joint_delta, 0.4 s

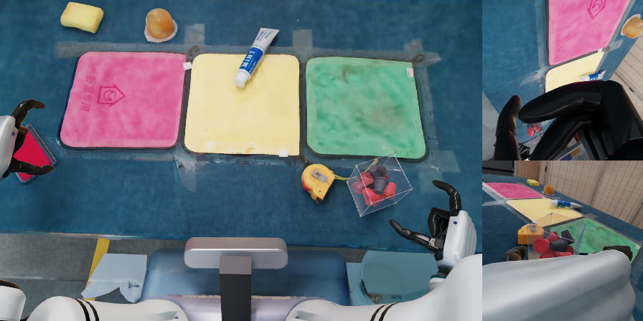R joints -15 -105 3 -74 -86 95 23, 248 -333 106, 77 61 -19, 64 -74 22, 102, tips -13 70 146, -17 157 149, -26 80 93, -40 82 78, -56 82 70. L joints -5 -66 -4 -104 85 86 7, 331 359 216, 46 -55 -70, 86 9 50, 101, tips 17 70 144, 29 160 145, 28 79 83, 42 83 73, 66 79 80. Camera -3 -16 874, 41 2 -91, 2 -100 -2

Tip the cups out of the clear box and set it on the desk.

R458360511579538500570500
